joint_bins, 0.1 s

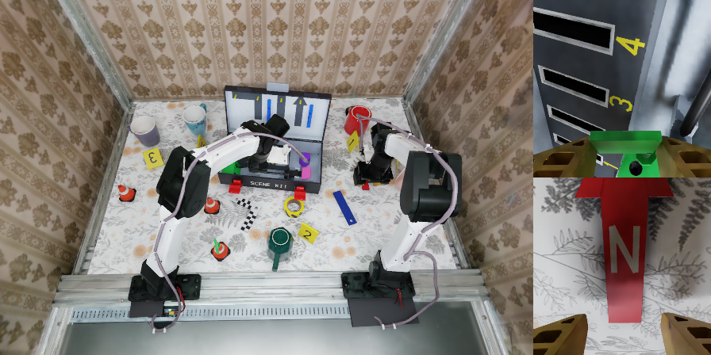R joints -7 106 68 -50 -1 -5, 325 -330 27, 2 0 -100, 1 -100 0, 45. L joints -43 125 103 -54 -19 50, 397 43 67, 36 11 -93, -93 -3 -36, 35. Camera -159 8 901, 51 0 -86, -1 -100 -1

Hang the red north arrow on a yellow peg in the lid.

128 128 128 128 128 128 124 128 128 128 128 128 128 67
